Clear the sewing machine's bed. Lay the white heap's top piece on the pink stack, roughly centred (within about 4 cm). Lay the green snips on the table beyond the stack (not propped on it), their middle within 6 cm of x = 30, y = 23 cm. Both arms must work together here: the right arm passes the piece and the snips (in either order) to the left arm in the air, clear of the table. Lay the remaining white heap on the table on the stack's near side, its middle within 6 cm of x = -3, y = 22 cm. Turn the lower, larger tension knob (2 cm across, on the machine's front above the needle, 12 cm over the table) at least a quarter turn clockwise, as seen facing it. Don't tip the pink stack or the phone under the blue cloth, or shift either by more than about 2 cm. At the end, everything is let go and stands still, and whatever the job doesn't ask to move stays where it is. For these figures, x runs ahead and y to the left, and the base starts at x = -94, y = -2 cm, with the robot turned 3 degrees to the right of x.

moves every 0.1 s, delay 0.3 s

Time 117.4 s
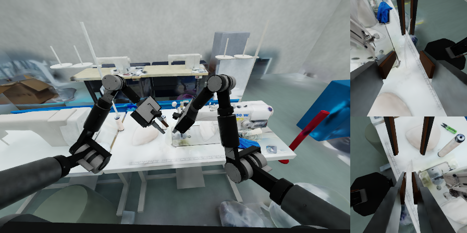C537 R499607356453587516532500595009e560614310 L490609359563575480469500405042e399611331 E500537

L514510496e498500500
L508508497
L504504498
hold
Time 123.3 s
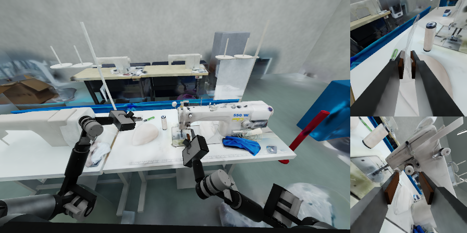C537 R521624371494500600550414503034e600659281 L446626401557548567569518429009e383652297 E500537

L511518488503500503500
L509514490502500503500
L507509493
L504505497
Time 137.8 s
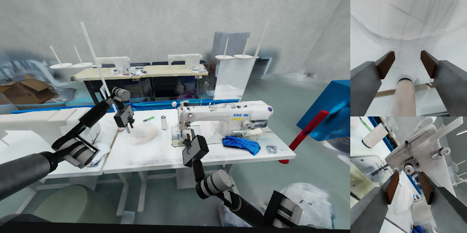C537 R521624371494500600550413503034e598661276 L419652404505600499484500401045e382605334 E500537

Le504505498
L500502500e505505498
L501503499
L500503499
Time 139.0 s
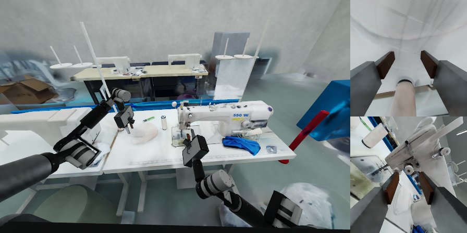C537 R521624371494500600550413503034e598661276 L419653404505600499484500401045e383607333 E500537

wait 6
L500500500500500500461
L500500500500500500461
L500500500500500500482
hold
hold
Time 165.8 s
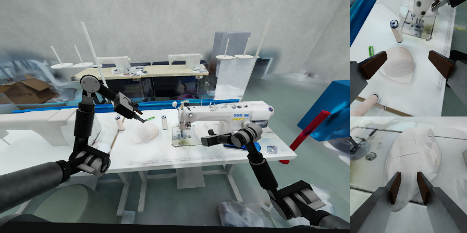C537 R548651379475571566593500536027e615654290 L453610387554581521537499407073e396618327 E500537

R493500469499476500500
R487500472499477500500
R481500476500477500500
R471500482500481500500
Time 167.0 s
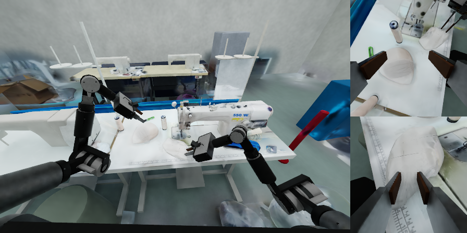C537 R510651355433571522531500595027e612649297 L453610387554581521537499407073e396618327 E500537

R449500494500485500500
R449500494500485500500
R449500494500485500500
R460499495499488499500
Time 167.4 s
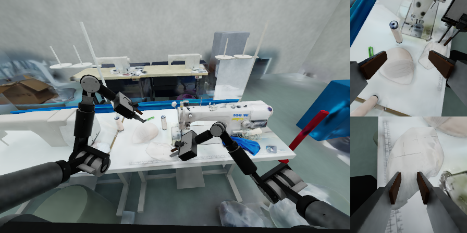C537 R488651353429571506509500600027e597642304 L453610387554581521537499407073e396618327 E500537

R471499496499491499500
R486500498500496500500
R497500500
hold
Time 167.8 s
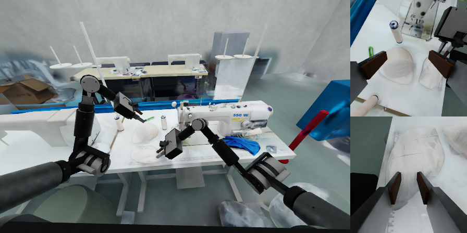C537 R471651352430571493490501600026e584634309 L453610387554581521537499407073e396618327 E500537

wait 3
R500495500
R500491500
R506479497500500500508
R512468494500500500508
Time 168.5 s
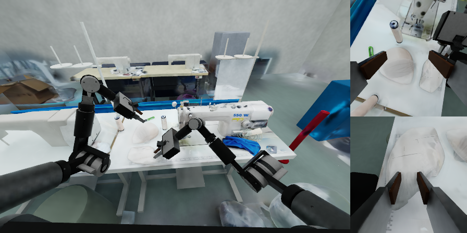C537 R470650352430571492490501599026e582632310 L453610387554581521537499407073e396618327 E500537

R521459492501500500520
R527454489501500500517
R523463491500500501513
R516472494500500501508
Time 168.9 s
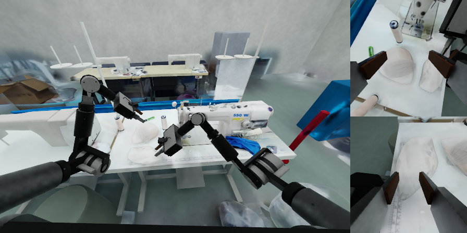C537 R475638349430571492490501599046e584630312 L453610387554581521537499407073e396618327 E500537

R508486497e497499500
R502496500e495501497
hold
hold
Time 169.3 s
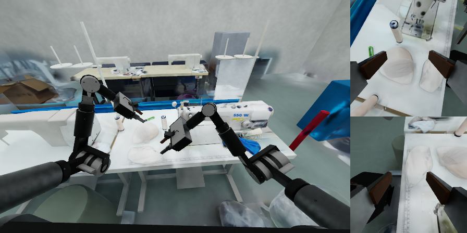C537 R483626346430571493490500599059e587628314 L453610387554581521537499407073e396618327 E500537

hold
hold
hold
hold
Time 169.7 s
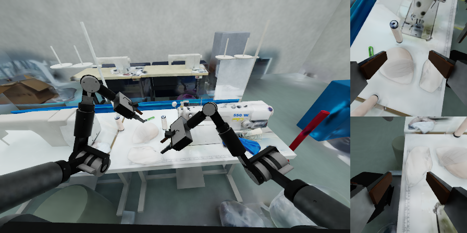C537 R483626346430571492490500599059e586628314 L453610387554581521537499407073e396618327 E500537

hold
hold
hold
hold
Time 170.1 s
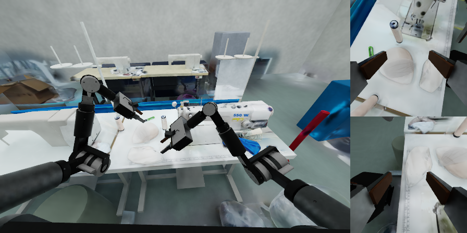C537 R483626346430571493490500599059e586628314 L453610387554581521537499407073e396618327 E500537

hold
hold
hold
hold
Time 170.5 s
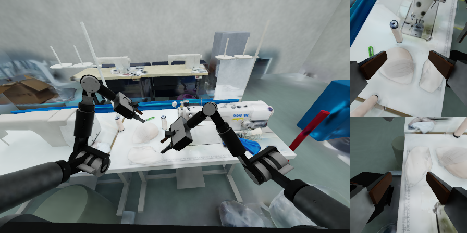C537 R483626346430571493490500599059e586628314 L453610387554581521537499407073e396618327 E500537

hold
hold
hold
hold
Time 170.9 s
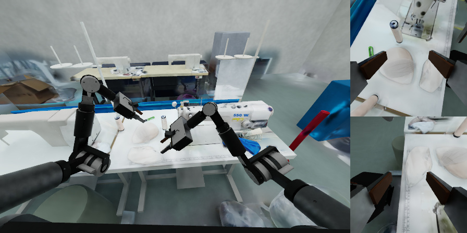C537 R483626346430571493490500599059e586628314 L453610387554581521537499407073e396618327 E500537

done
